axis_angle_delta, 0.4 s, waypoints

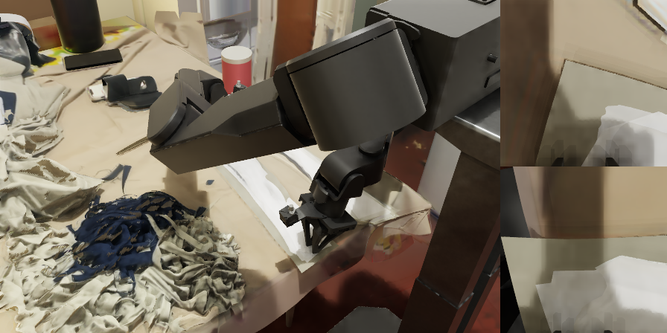R 127 83 18, 5 26 -97, 98 -19 0, 18. L 516 11 19, 2 -24 -97, -99 -12 1, 19. Camera -284 582 735, 60 -49 -63, -64 -77 0

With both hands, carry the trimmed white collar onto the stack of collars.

right position: 0.1 -0.2 -0.2; rotation: -0.80 -0.16 -0.58 0.4; gripper: 1.9
left position: 0.5 0.4 0.9; rotation: -0.78 -0.46 0.42 1.5; gripper: 1.8
